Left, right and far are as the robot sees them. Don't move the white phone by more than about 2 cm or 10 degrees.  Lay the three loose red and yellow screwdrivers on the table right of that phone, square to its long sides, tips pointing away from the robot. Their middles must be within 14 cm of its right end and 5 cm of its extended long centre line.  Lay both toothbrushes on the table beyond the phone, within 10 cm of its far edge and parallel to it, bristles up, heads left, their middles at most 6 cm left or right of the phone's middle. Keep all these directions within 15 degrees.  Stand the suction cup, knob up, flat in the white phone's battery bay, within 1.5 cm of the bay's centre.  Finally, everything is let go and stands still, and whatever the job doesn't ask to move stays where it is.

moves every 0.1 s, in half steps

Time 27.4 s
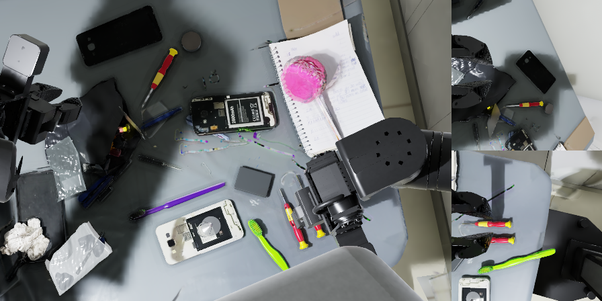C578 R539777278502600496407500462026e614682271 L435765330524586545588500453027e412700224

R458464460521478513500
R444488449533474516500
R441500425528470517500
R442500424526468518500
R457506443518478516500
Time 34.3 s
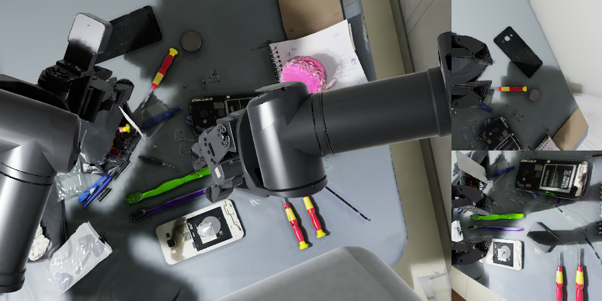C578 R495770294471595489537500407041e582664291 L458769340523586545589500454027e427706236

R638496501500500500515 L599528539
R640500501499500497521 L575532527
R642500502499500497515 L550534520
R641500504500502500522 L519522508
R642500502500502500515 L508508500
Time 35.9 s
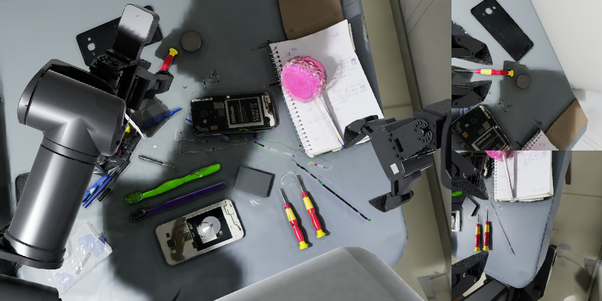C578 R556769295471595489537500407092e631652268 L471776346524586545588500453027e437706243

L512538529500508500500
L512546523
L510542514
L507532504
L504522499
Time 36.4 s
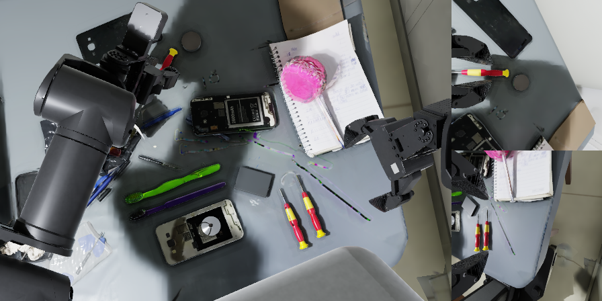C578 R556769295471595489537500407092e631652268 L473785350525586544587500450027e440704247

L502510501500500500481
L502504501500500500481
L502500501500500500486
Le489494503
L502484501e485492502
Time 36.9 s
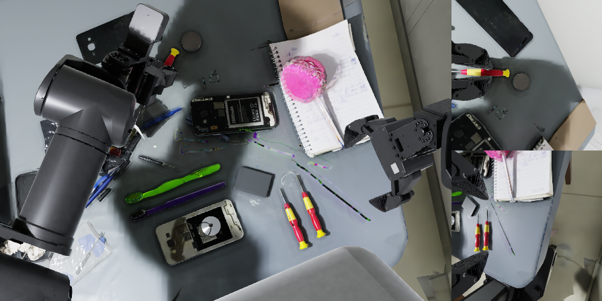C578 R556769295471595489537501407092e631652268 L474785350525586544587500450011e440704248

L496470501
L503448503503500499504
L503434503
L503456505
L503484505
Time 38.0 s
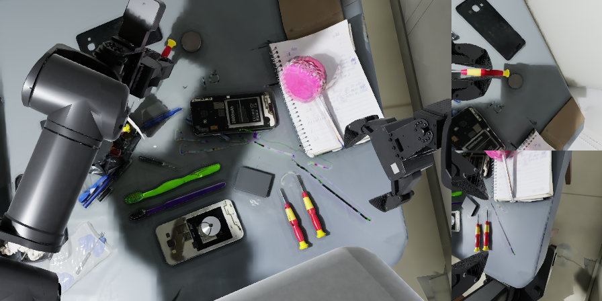C578 R556769295471595489537501407092e631652268 L473775351526586545587500450011e437703248

L509466484500512500500
L518432468500526500500
L530412449502548501500
L541412427502564501500
L544452413503570503500
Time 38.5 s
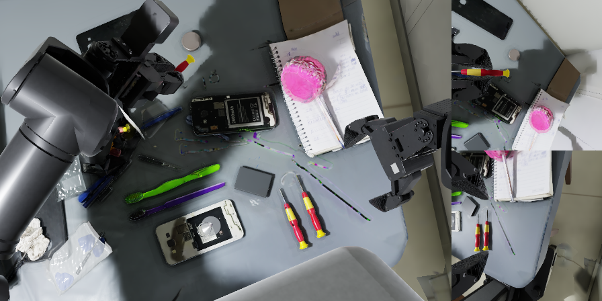C578 R556769295471595489537501407092e631652268 L482759337542585531562499421011e422695247

L544486411503570503500
L540508404499570504500
L541506408501570504500
L543504409501570503500
L545504407499570502500
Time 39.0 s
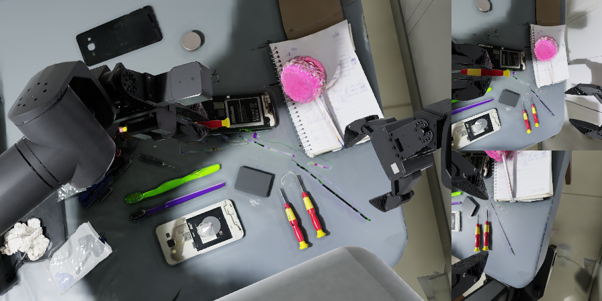C578 R556769295471595489537501407092e631652268 L495758313552585501501500400011e412685247

L542504410499568502500
L544502411499570502500
L546510412499570502500
L548516412500568500500
L547538410500570500500
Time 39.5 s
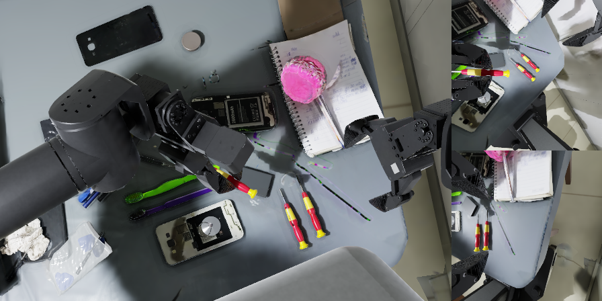C578 R556769295471595489537501407092e631652268 L507761289542586469440500420011e418685252

L546556412500570500500
L545566414499568502500e574536525
L545566415499566502500e585538524
L537566434498548499500
L524566455497530501500
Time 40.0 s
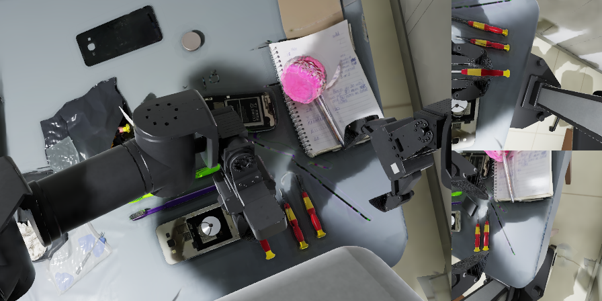C578 R556769295471595489537501407092e631652268 L517777270520586453407501462011e434692258

L508556481499512502500
L505546491
L498532499
L499520497
L500508500500500500516
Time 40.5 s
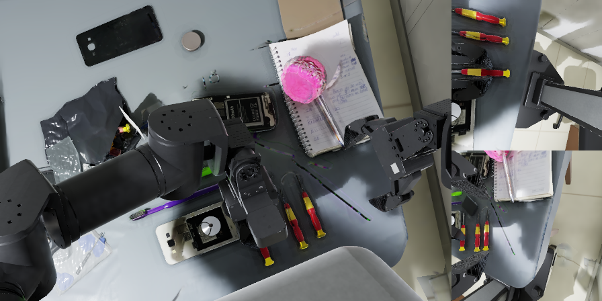C578 R556769295471595489537501407092e631652268 L517785268518586452406500465012e440694258

L501504498500500500516
L503502499500500500512
L503502499500500500505
hold
hold
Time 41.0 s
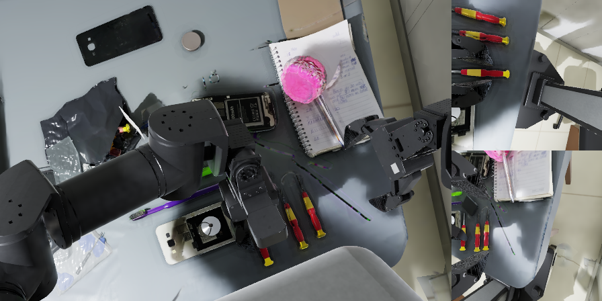C578 R556769295471595489537500407092e631652268 L518785268518586452406500465026e440695258

hold
L500476500
L500450500
L494426519501500498508
L487416534501500498508
L475414561502500501524
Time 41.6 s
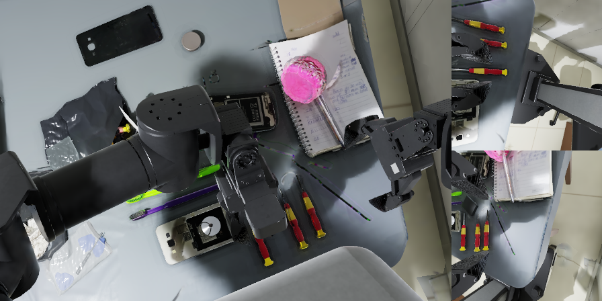C578 R556769295471595489537500407092e631652268 L515771271517585451406499466034e435690260

L466412577502500501520
L462424591504498499532
L459436592504498499523
L459464586502498501532
L463486585502498501522
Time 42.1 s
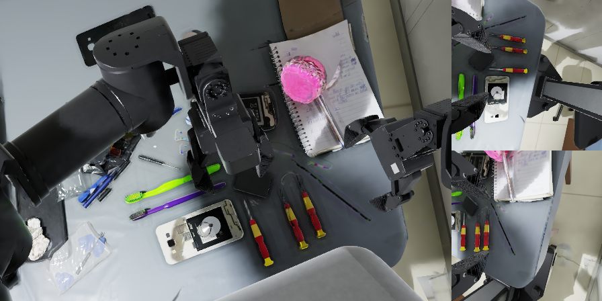C578 R556769295471595489537500407092e631652268 L506757291517586451406500466076e435681266

L473498561500498500521
L483496543500498500512e523474522
L492496520500500500506e512478516
L490500512
hold
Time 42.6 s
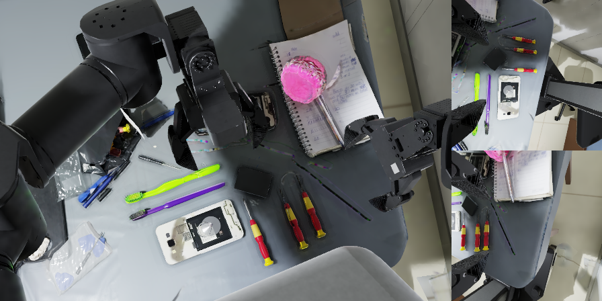C578 R556769295471595489537500407092e631652268 L502757298518586451406500465092e440678269

hold
hold
hold
hold
hold
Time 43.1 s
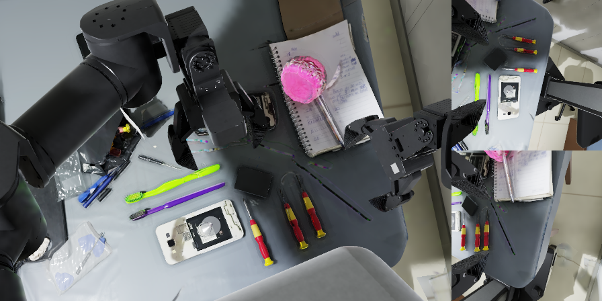C578 R556769295471595489537500407092e631652268 L502757298518586451406500465092e440678269

hold
hold
hold
hold
hold
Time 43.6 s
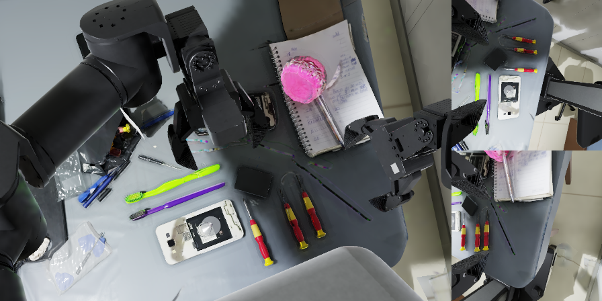C578 R556769295471595489537500407092e631652268 L502757298518586452406500465092e440678269

hold
hold
hold
hold
hold
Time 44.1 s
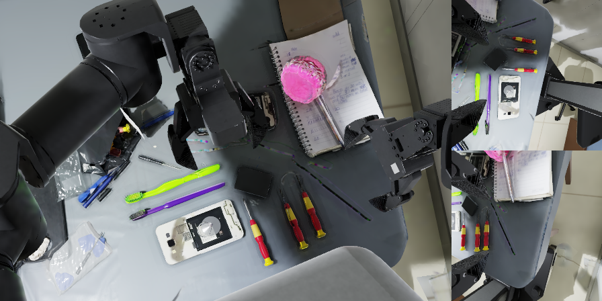C578 R556769295471595489537500407092e631652268 L502757298518586451406500465092e440678269

done
